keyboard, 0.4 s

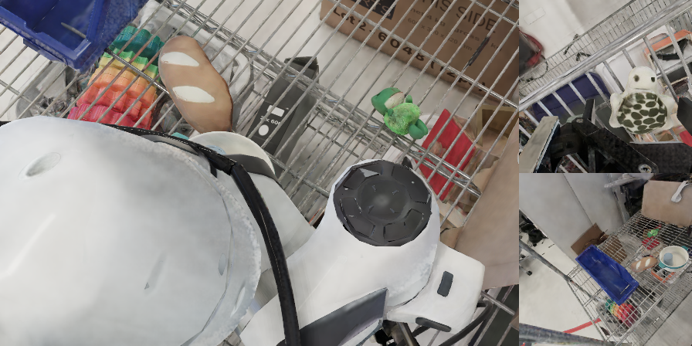R 123 906 241, 10 99 2, -39 2 92, 82. Camera 912, 0 91 41, 100 0 0

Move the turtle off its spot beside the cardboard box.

> a1 r4 x40
